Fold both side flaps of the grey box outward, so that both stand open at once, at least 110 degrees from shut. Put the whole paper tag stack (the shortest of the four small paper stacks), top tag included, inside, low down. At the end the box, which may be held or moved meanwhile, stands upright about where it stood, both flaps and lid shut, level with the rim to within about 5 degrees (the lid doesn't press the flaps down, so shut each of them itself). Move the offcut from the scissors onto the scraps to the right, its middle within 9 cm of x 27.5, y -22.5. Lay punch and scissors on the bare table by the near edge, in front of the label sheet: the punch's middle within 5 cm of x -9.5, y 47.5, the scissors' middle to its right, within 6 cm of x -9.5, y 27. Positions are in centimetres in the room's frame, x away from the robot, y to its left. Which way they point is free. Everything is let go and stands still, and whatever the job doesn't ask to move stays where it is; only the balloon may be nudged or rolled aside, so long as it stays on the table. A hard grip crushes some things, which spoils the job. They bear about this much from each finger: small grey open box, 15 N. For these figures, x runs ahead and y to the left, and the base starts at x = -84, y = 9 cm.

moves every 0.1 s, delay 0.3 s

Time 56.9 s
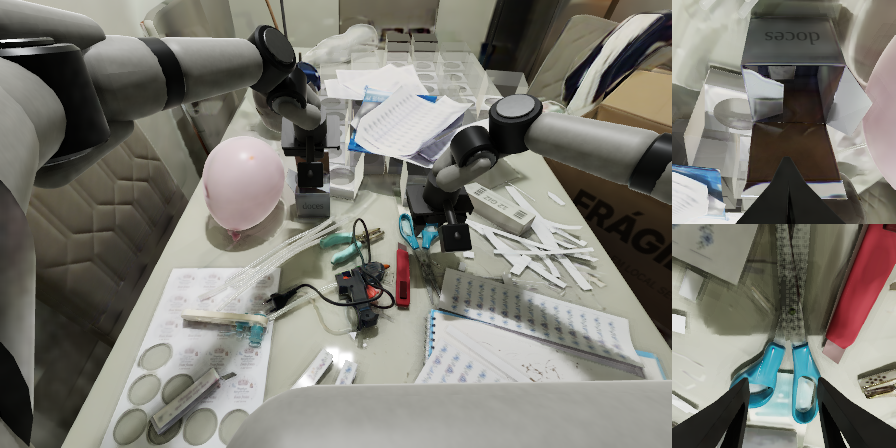C546 R543623357500600509400501492043e598548294 L487602389498591541400500497000e449527299

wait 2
L498502502499500501517
L495505503498500503517
L492507504498501504530
L497507503498502504519
L498508503498501504528
L497509503498501504519
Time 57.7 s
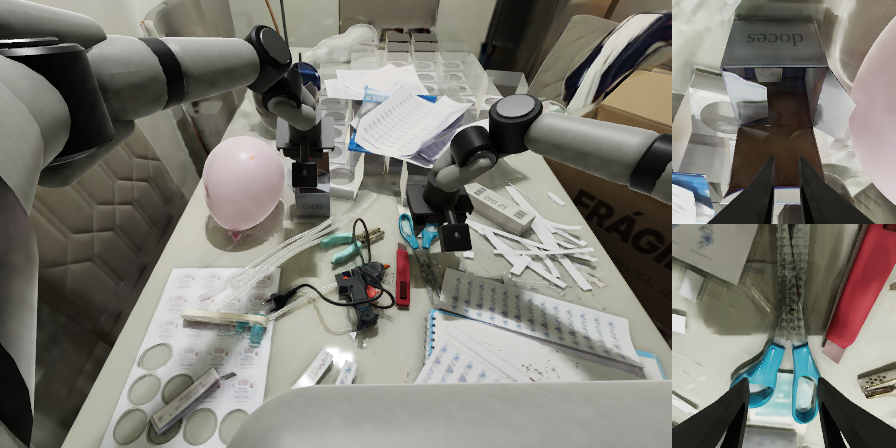C546 R543623357500600509400501492043e598548294 L484603390495592539400496497023e450528300

L497508503497501503529
L496508503497501503519
L497508503498501504528
L498509502498502504519
L501517501498501504511
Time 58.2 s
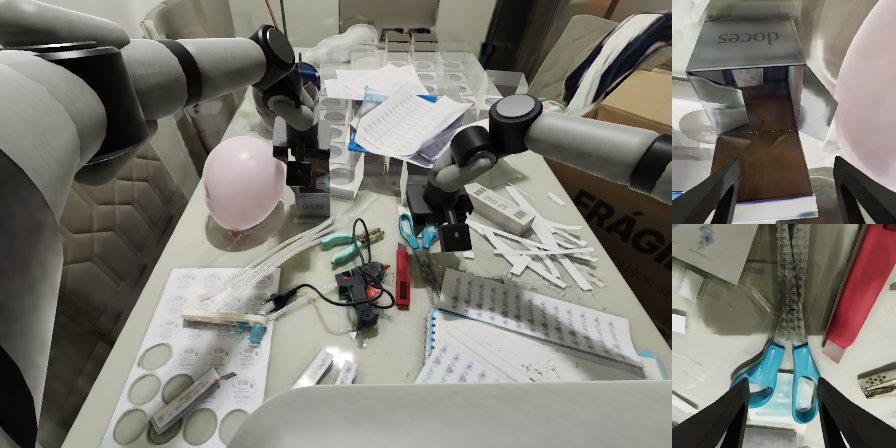C546 R543623357500600509400501492043e598548294 L480606392489593536401489498068e455530302

L502525500499501504500
L505528498
L504524499499500500500
L503514500500499499496
L503508499
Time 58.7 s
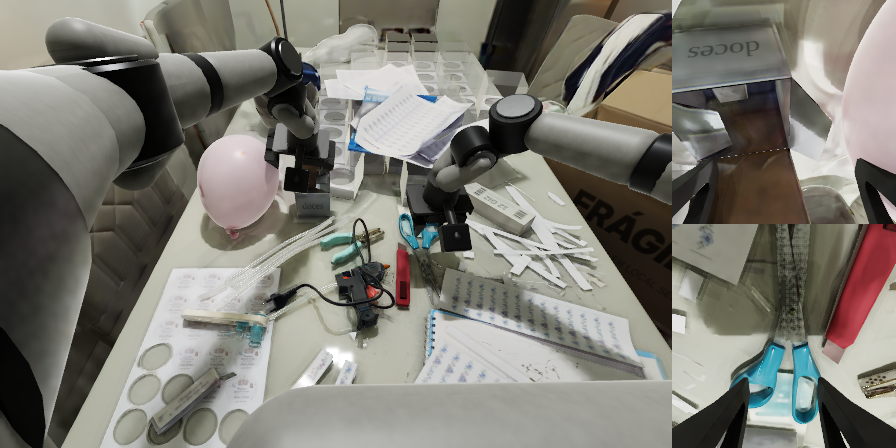C546 R543623357500600509400501492043e598548294 L480613392483592534402482501086e459533304

L505505498499500502492
L505504498499500504493
L507503498499500509492
L506502497500500513493
L507502497499501514492
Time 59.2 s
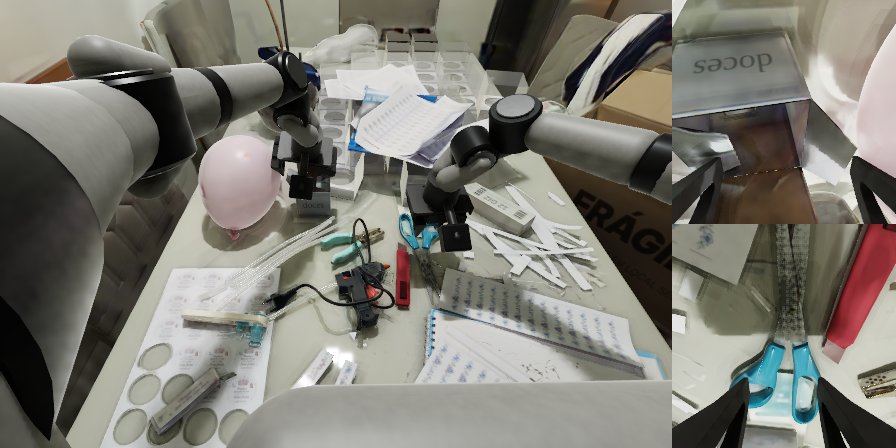C546 R543623357500600509400501492043e598548294 L481615393482592535402482499076e462535305

L507503497499501512492
L508504497499501510492
L507505497499501507492
L507506497499501503492
L507507497499500500492
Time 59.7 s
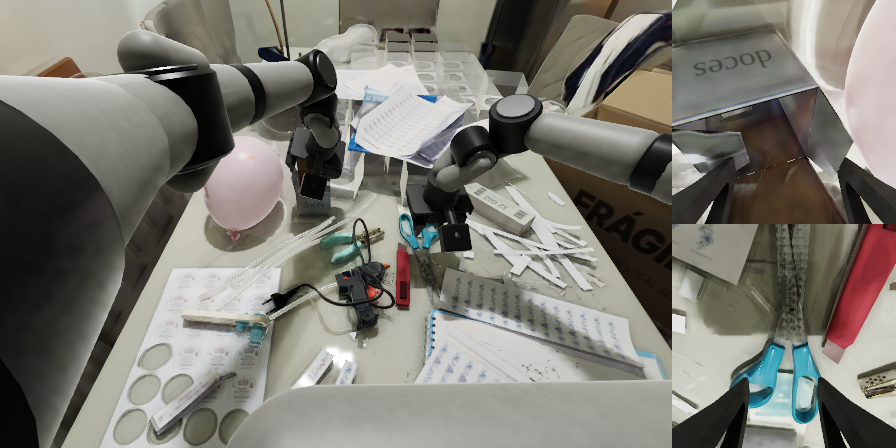C546 R543623357500600509400501492043e598548294 L484614393464586535408462499059e469535307

L505508497499500494492
L505509497499500489492
L503510497499500485492
L498509498499499486493
L497509497498499485495
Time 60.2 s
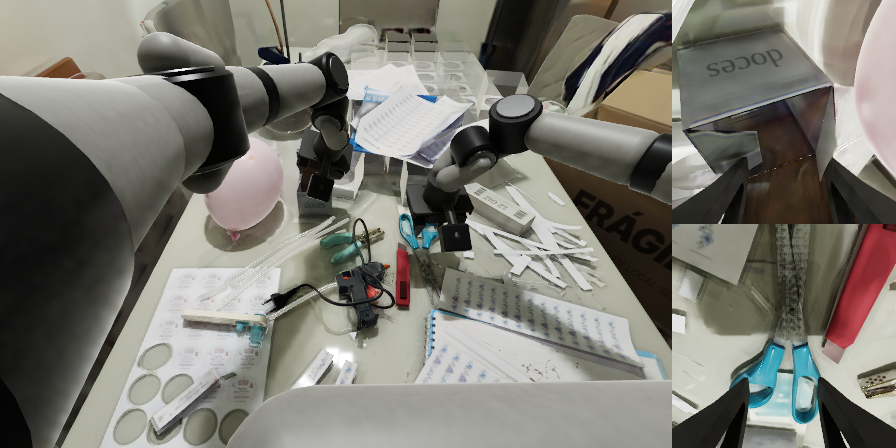C546 R543623357500600509400501492043e598548294 L487615393469588535406467501045e469535307

L496510497498499485500
L496510497499499486500
L497509497499499486500
L498507498499499491500
L498508497499499497500
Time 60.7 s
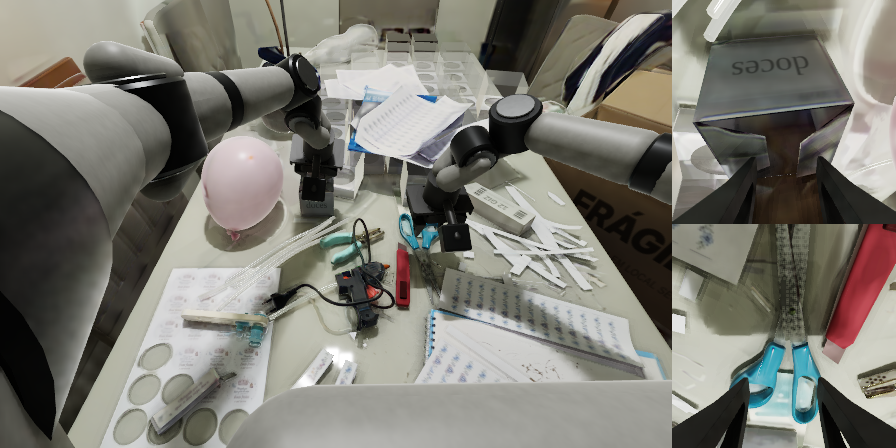C546 R543623357500600509400501492043e598548294 L487616393493593535400492501037e461536305

L500494495501500500500
L500482493502500500500
L495473494503499501495
L492469498505499501495
L495472497504499501492
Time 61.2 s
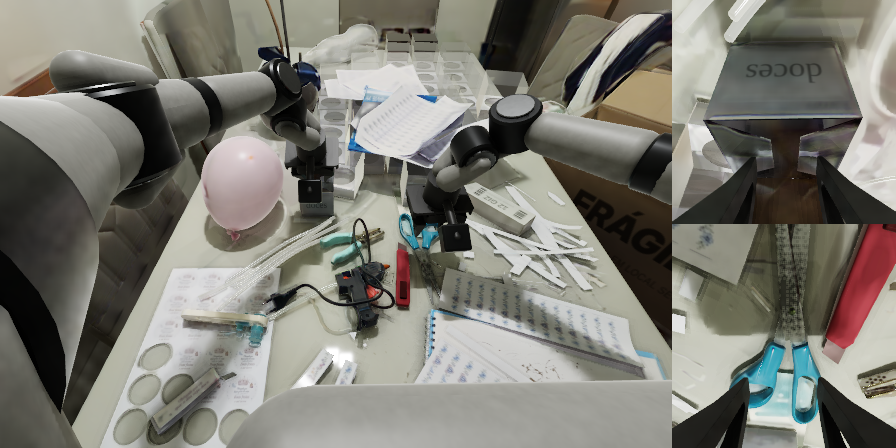C546 R543623357500600509400501492043e598548294 L488615390502594535400501501037e455535303

L496476496503499501492
L497485498502499501492
L497495500501499501492
L497501500500499501492
L499503499500500501492
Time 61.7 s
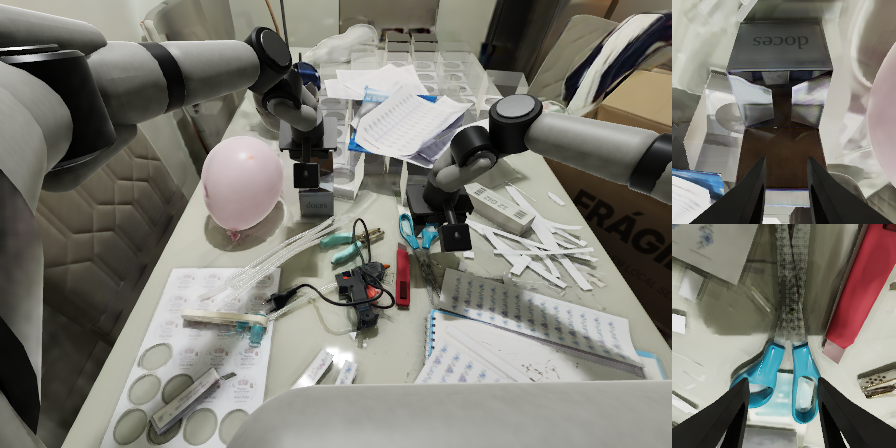C546 R543623357500600509400501492043e598548294 L487602389501591541400501501023e449528300

L499502500500500500493
L499502500500500500494
L499502500500499500495
L499501500500499500495
hold
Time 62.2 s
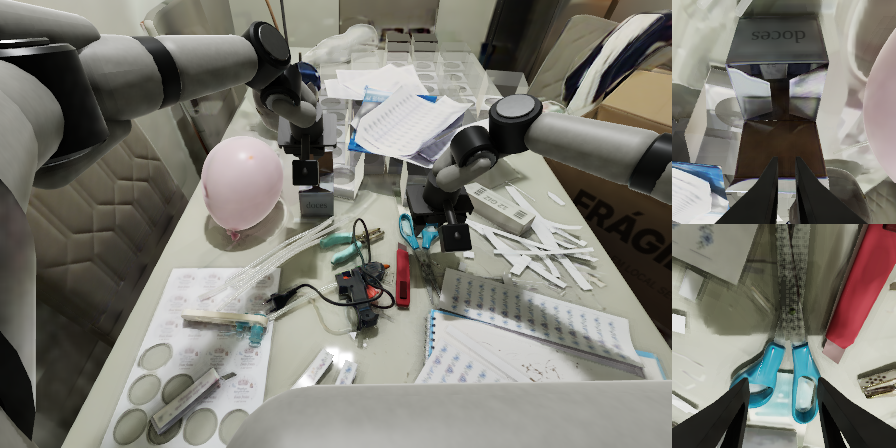C546 R543623357500600509400501492043e598548294 L487601389501591541400500500007e448527299

hold
L501502499
L505487503502501500500
L508473508504501500500
L507475508504501500500
L504488519
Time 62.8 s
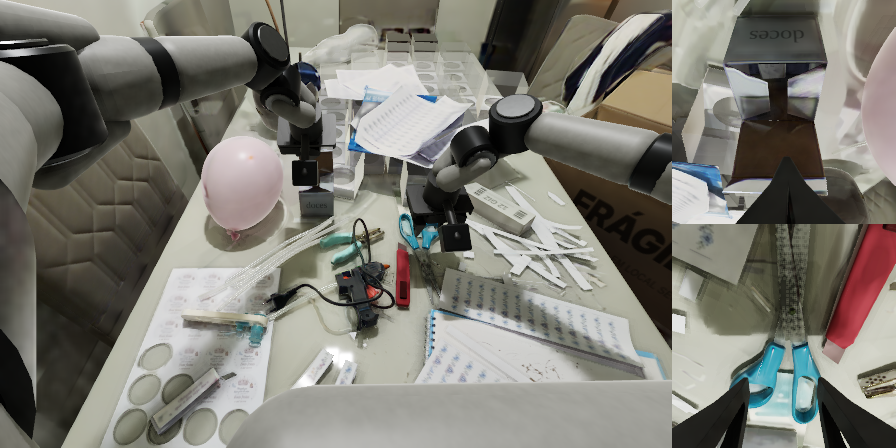C546 R543623357500600509400501492043e598548294 L487600389500591541400500500000e450527300

L503499530
L505503531
L512517517
L512526511
L509527501
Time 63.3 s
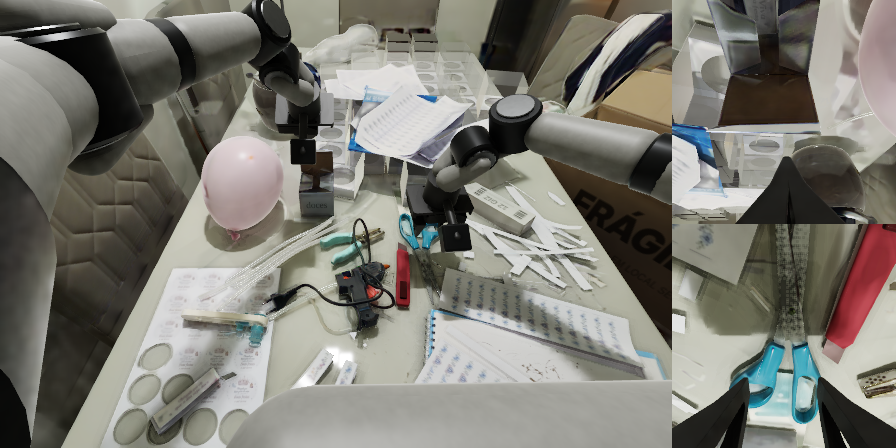C546 R543623357500600509400501492043e598548294 L485596401498589545400499499000e456529303

L505521493
L503508486
L496499481
L492501478
L492500481
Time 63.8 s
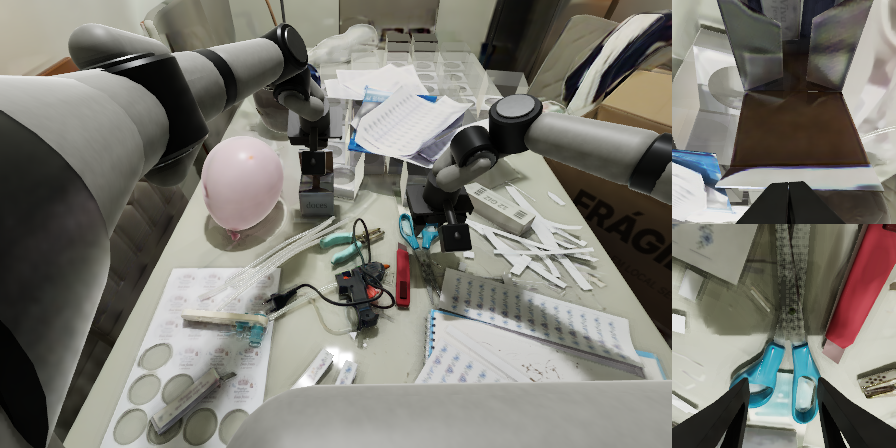C546 R543623357500600509400501492043e598548294 L490606399502590543400501502000e458533304

L494507482
L496511483
R499511501500501500500 L496515488
R499522501500503500500 L497519489
R497525499 L498520492
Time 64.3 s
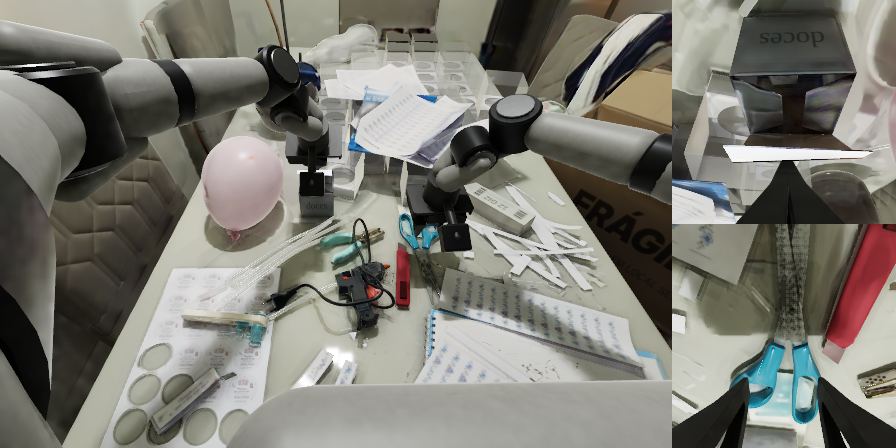C546 R543623357500600509400501492043e598549294 L489608390501590544400500501000e448532300

R497523497 L499519495
R498519499 L499512499
R498519499 L500508500
R498513499 L502505501
R499507499 L502505501
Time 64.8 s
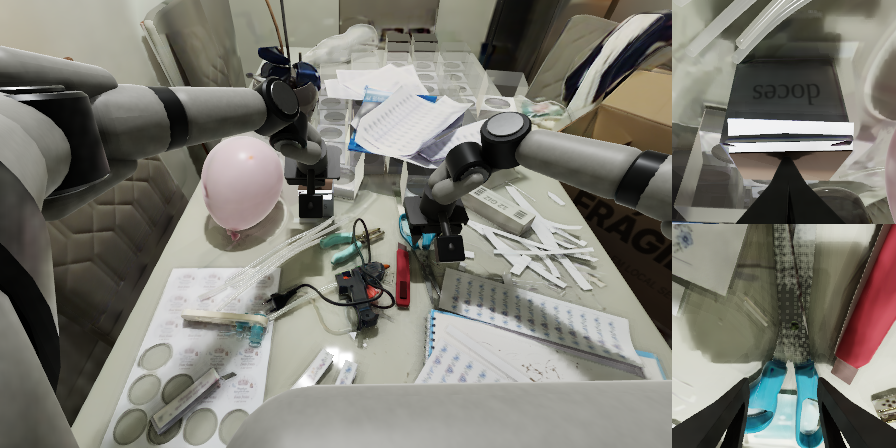C546 R543631358501600509400502494043e597553294 L488617386500590544400500500000e446534299

R500507497499501500494 L501505500
R500507497499500500494 L501505499
R501507497499500500488 L501505499
R501507496499500500488 L501505499
R501507496499501500488 L501504499
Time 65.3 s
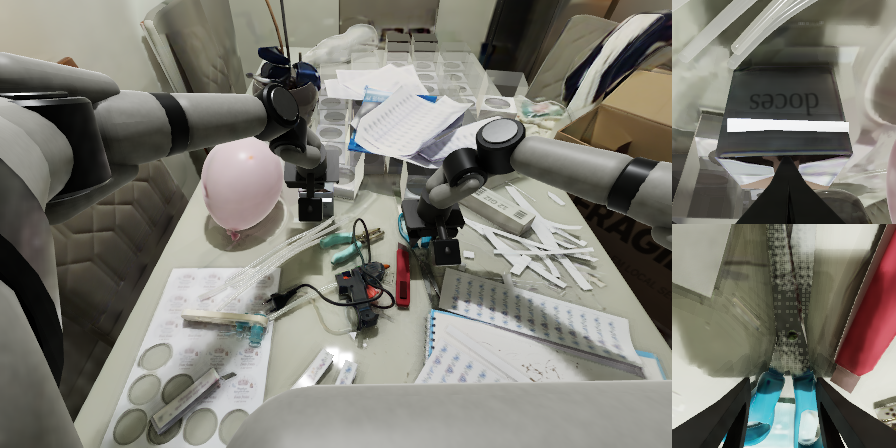C546 R542632359500599510400501494039e596554295 L488618386500589545400500500000e445535299

R501506494498500499488 L501504499
R501506494498500499488 L501504499
R502506495498500499489 L500504499
R503506495499500499492 L501504499
R503506496499500499493 L500504499
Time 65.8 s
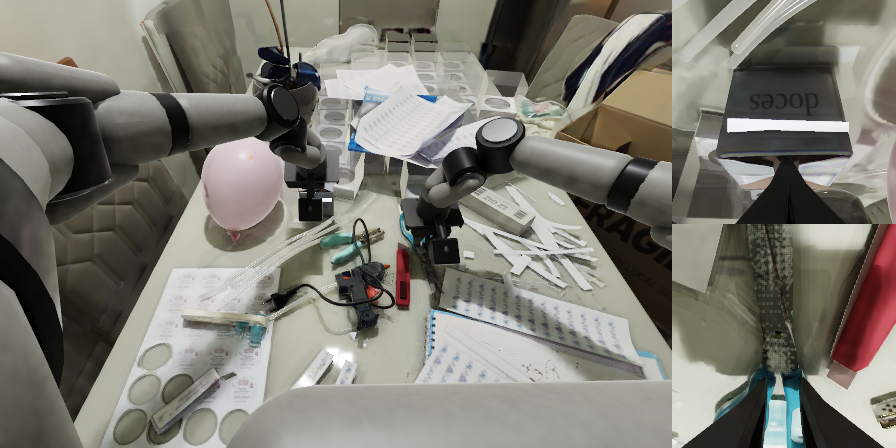C546 R541632359499599510400500494013e596554295 L488618386500589545400500500000e445535299

R504506496499500499495 L500504499
R504506496 L500504499
R504506496 L500504499
R504506496 L500504499
R503504502498500499504 L500490497
